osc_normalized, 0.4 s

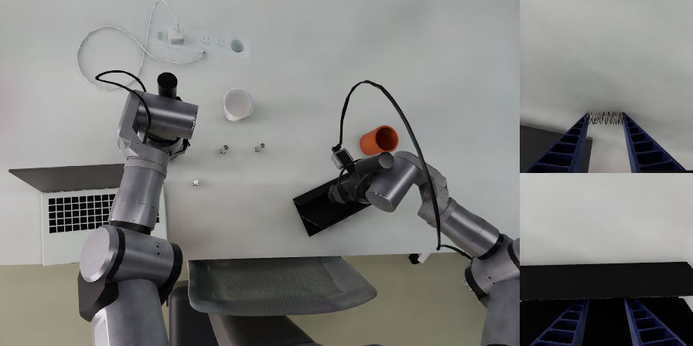R 339 -253 24, 3 1 -100, 39 -92 1, 44. L 433 224 15, -9 2 -100, 34 -94 -5, 44. Camera 292 202 912, 11 -25 -96, -3 -97 25

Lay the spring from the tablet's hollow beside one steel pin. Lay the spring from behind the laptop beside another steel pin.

[-0.020, 0.018, 0.281, -0.003, 0.000, 0.004, 0.19, 0.046, -0.021, 0.207, 0.000, 0.000, 0.000, 0.20]
